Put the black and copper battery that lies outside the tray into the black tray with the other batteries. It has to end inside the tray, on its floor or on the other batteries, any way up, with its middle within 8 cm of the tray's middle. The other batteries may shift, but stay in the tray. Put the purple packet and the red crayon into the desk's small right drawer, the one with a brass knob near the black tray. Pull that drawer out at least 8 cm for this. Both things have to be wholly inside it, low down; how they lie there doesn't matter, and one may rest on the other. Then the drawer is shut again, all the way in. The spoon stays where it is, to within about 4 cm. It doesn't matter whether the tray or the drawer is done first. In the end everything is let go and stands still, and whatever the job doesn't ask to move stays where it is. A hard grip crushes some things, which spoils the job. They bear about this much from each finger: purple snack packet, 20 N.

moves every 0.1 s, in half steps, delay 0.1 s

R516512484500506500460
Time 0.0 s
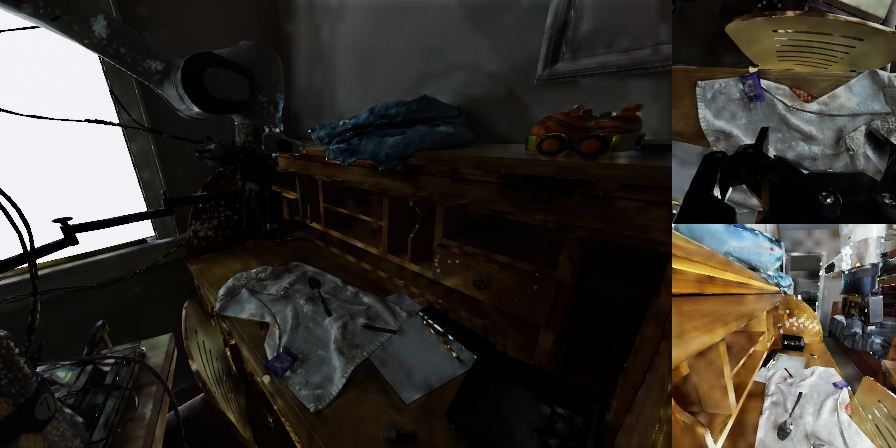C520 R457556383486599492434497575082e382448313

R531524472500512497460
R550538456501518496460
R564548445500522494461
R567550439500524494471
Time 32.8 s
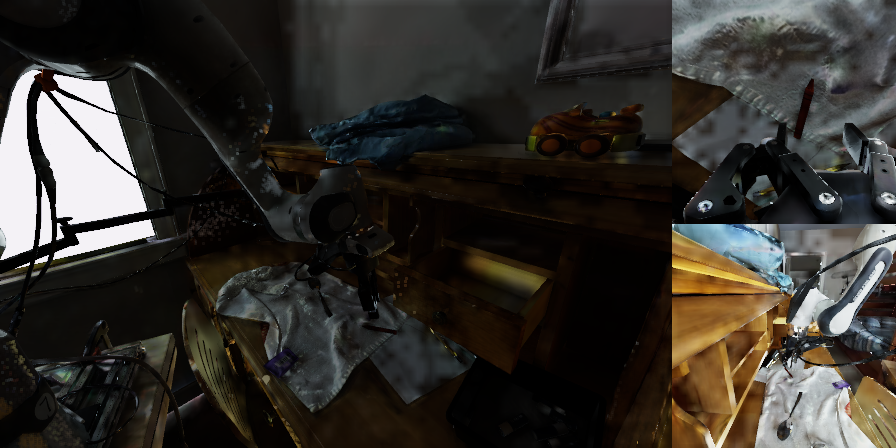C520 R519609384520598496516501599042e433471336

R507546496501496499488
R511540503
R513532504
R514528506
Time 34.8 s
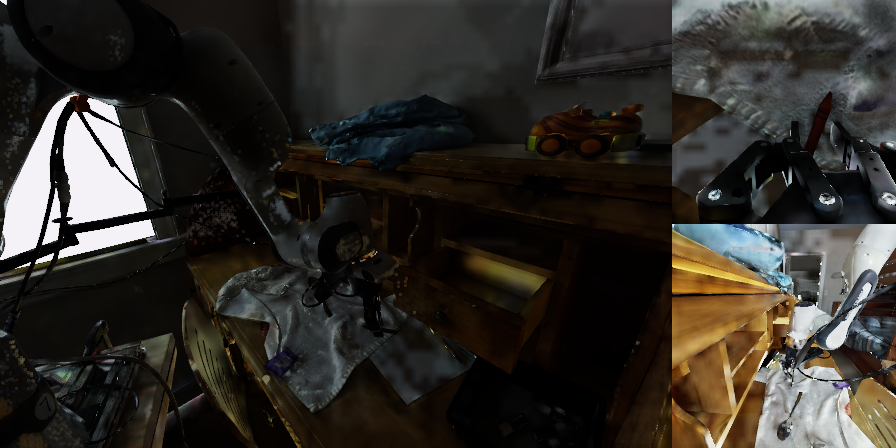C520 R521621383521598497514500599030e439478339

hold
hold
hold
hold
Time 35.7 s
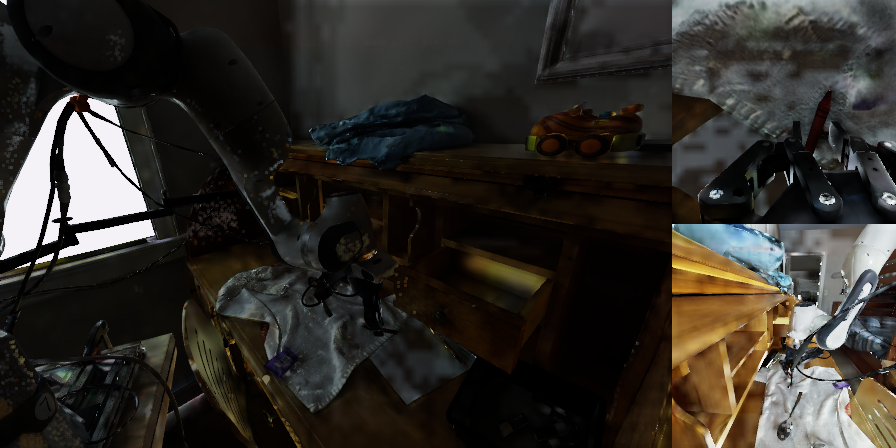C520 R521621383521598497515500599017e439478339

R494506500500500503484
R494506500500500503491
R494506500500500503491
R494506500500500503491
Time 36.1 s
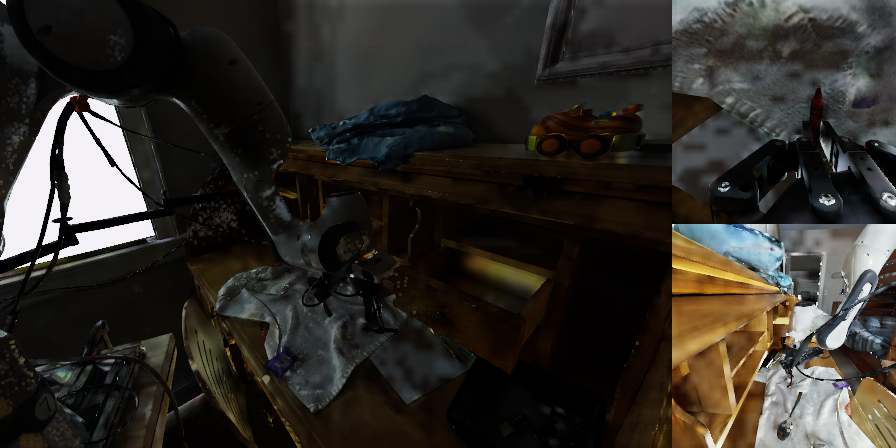C520 R521621383521598497515500599009e439478339

R494506500
R494506500
R494506500
R494506500
R489482500
R484458501
R479434501
R475408500
R479412496
R483424489
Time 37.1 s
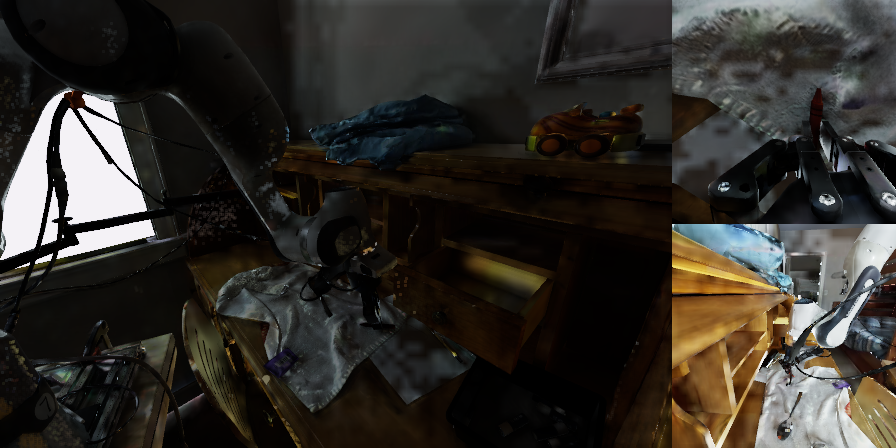C520 R520617385521598497515500599009e437476338

R484444484
R486458486
R489466486
R490466490
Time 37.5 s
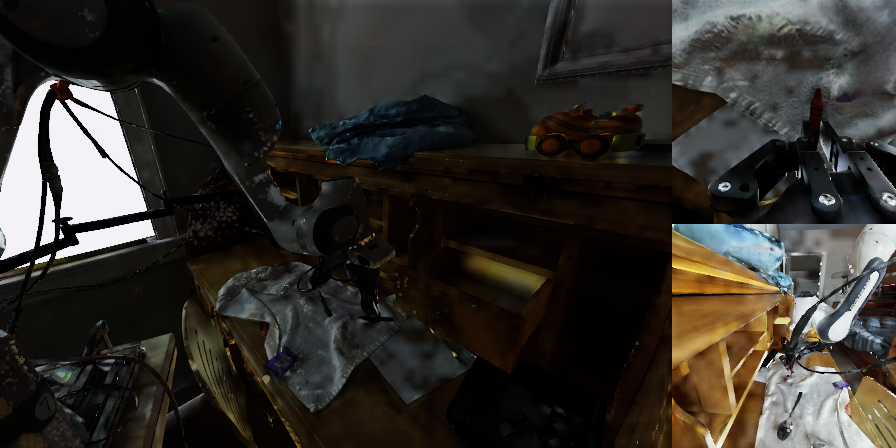C520 R519614384520598497515500599009e435473337

R493466490
R494472494
R496482496
R497494500
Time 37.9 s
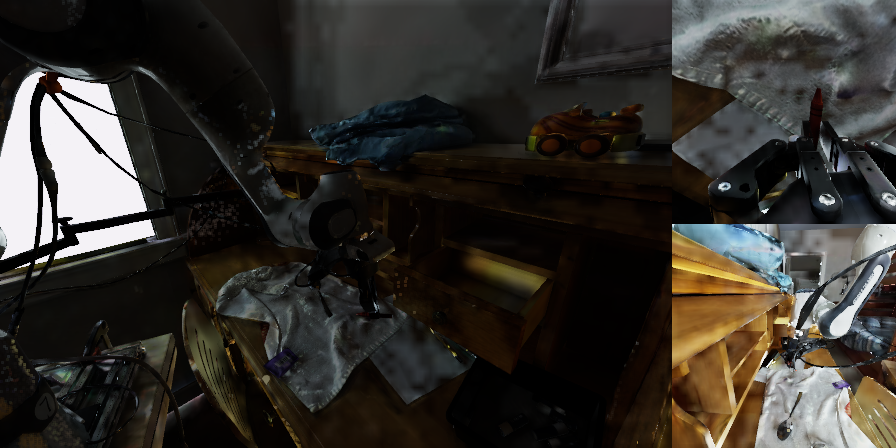C520 R518609383520598497515500599009e433471336

hold
R501508501
R504508501
R506506503
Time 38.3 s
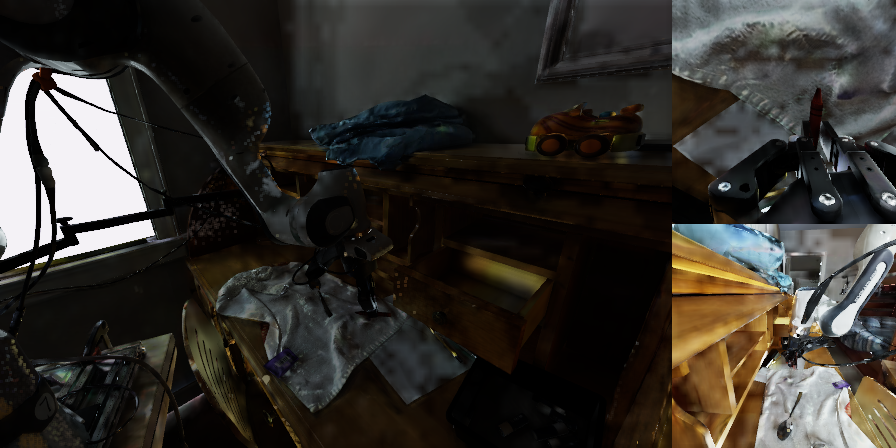C520 R517609383520598497514500599009e432470335

R506506503
R506506503
R506506503
R506506503
R507504504
R507502504
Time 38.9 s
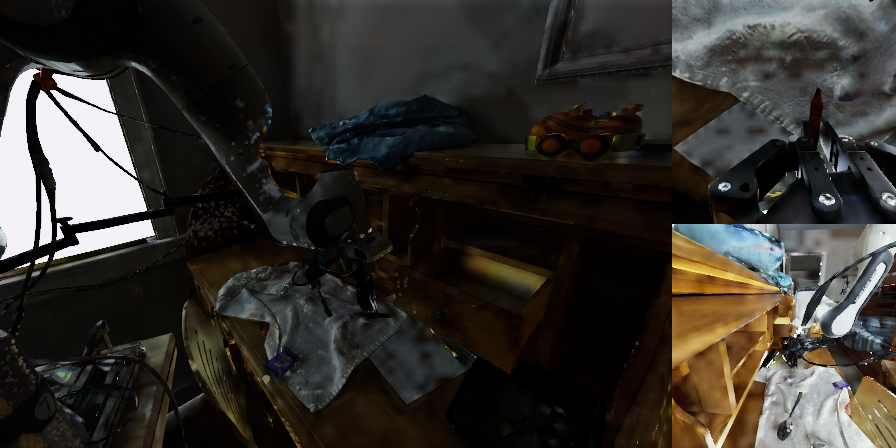C520 R517609383520598497514500599009e432470335

R510500504
R507500504
R506500503
hold
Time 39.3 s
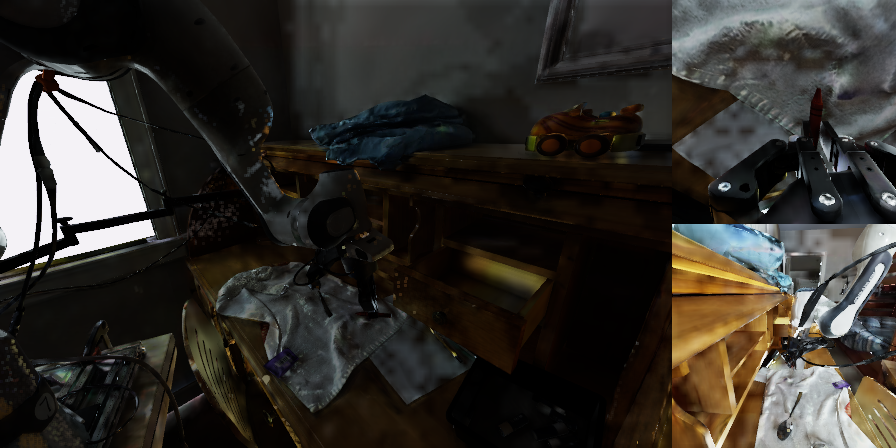C520 R518609383520598497515500599009e433470336

hold
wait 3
R497474494500494497491
R494448492501488493491
R489404486501478490491
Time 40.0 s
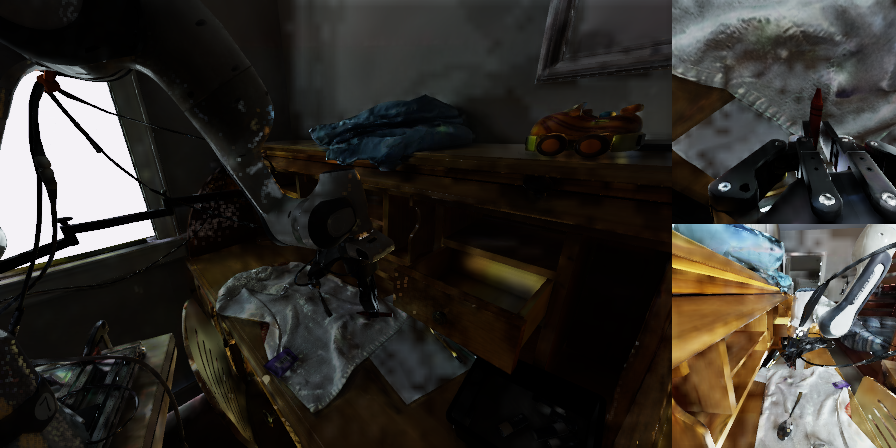C520 R519608384521598498513499599009e431469335

R480368477501472487491
R469344469503468486491
R460334463503466486491
R458334458503464486491
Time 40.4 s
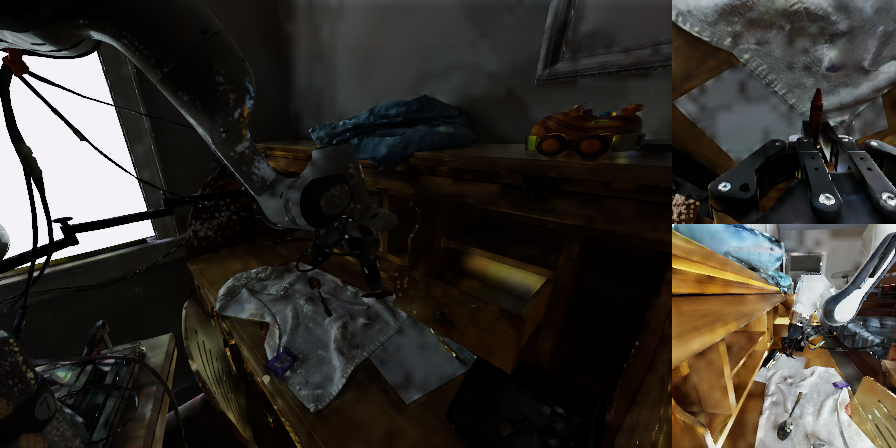C520 R521590383528596504498496600009e423462329

R459338456501464484491
R463346452501460482491
R469352449501458482491
R479366448500454480491
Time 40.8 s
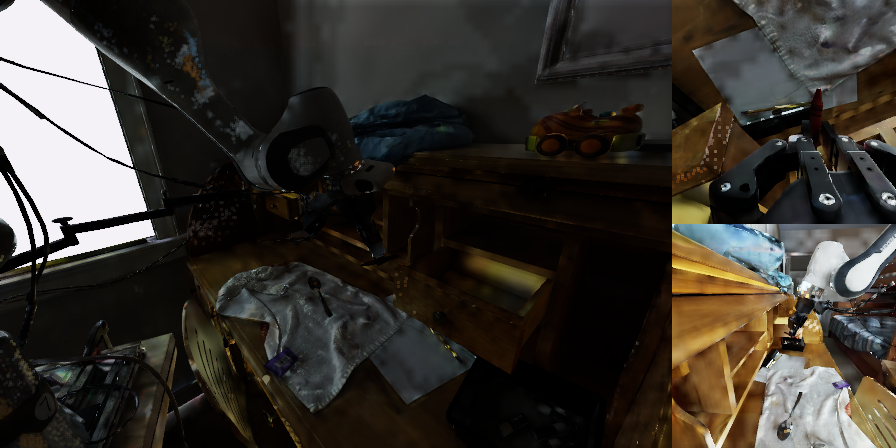C520 R521566379536592513479494598009e408454321

R489378446501454479491
R501400445501454479491
R514416443501454479491
R531446443500462483491
